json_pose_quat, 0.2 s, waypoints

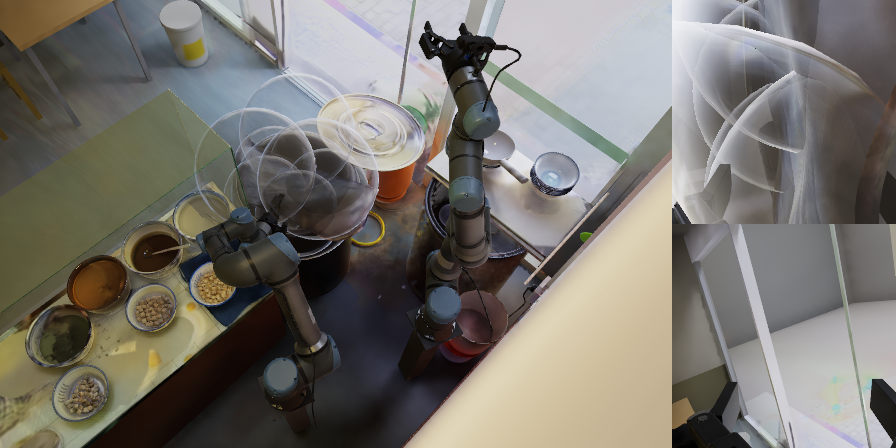R 414 -360 1088, 97 -23 1, -22 -95 -21, 87. L 705 44 70, 67 -67 -33, -18 28 -94, 88. Camera -423 294 1993, 43 -19 -88, -40 -91 0
{"right": {"position": [0.414, -0.360, 1.088], "rotation": [0.008, 0.685, -0.156, 0.712], "gripper": 0.087}, "left": {"position": [0.705, 0.044, 0.070], "rotation": [0.238, -0.286, 0.763, -0.529], "gripper": 0.088}}

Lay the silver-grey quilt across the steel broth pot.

{"left": {"position": [0.700, 0.044, 0.065], "rotation": [0.222, -0.290, 0.789, -0.494], "gripper": 0.087}}
